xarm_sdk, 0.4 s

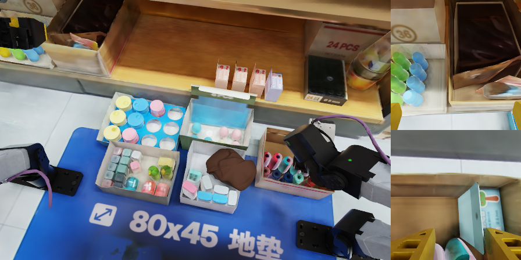R 201 -313 76, 61 -18 -77, -3 -98 20, 39. L 272 445 298, 82 0 -58, 0 -100 0, 93. Camera -125 -59 703, 46 10 -88, 21 -98 0
right.set_servo_cartesian([201.3, -312.8, 76.4, 165.4, -37.3, 6.9])
right.set_gripper_position(353)
left.set_servo_cartesian([272.3, 445.0, 298.1, 179.8, -54.9, 0.3])
left.set_gripper_position(850)

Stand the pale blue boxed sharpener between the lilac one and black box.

right.set_servo_cartesian([202.4, -312.0, 78.2, 165.4, -37.8, 6.9])
right.set_gripper_position(158)
left.set_servo_cartesian([272.3, 445.0, 298.1, 179.9, -55.0, 0.3])
